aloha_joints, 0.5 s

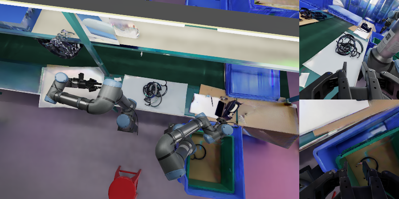R joints -144 -59 -142 -65 93 -29, 62 -533 145, 9 -3 -100, -42 -91 -1, 34. L joints -8 -99 -92 -144 71 150, 255 482 326, 20 -89 -41, -88 -35 32, 34. Camera -108 0 1429, 27 4 -96, 16 -99 0
[-0.148, -1.726, -1.602, -2.506, 1.239, 2.612, 0.39, -2.508, -1.030, -2.481, -1.128, 1.629, -0.509, 0.39]

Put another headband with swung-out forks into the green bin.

[-0.148, -1.726, -1.602, -2.506, 1.239, 2.612, 0.38, -1.747, -0.774, -2.448, -1.381, 1.486, 0.024, 0.39]
